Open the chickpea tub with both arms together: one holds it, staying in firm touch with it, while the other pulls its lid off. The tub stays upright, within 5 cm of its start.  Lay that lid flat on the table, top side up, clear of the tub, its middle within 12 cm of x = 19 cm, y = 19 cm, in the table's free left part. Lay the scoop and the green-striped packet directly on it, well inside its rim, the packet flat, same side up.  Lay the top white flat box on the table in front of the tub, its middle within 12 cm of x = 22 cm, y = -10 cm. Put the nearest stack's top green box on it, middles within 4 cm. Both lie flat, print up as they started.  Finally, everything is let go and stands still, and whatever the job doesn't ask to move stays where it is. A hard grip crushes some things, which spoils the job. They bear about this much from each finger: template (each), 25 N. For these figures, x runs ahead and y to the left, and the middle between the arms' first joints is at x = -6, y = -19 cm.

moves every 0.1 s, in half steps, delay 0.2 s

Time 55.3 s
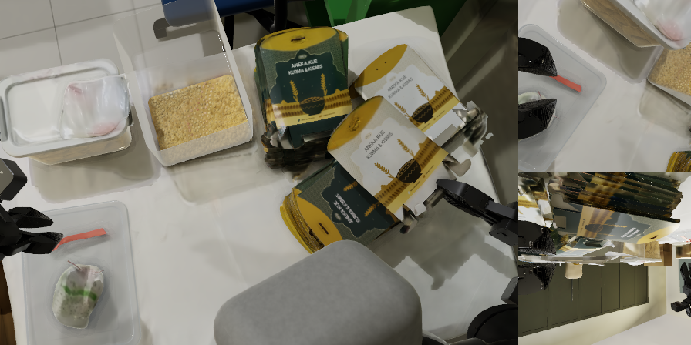C577 R574740301414505550495400503009e638675215 L407744282536593512566484427029e384650199

R385488425501492504500
R383490429501492504500
R379494438
R374498449500500502500
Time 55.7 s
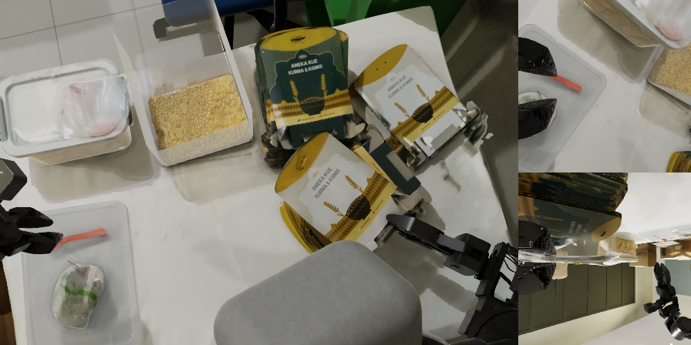C577 R551740285410505544495400502009e633677204 L407744282536593512566484427029e384650199

R367500460
R366500468499504504500
R366502474500506502500
R364502474500506502500
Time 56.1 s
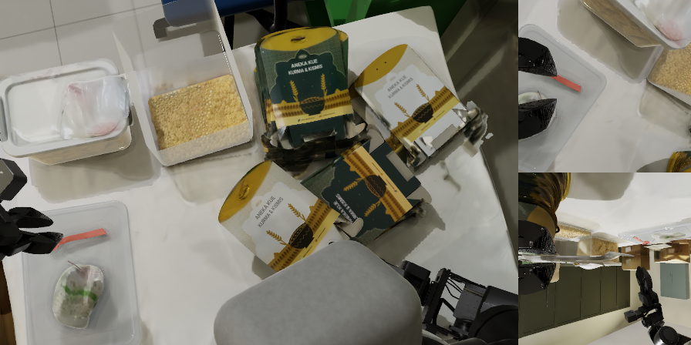C577 R525743274410508543493400503009e623684195 L407744282536593512566484427029e384650199

R374516478498506502500
R384530478498506500500
R427562488497502495500
R460580495493500492500
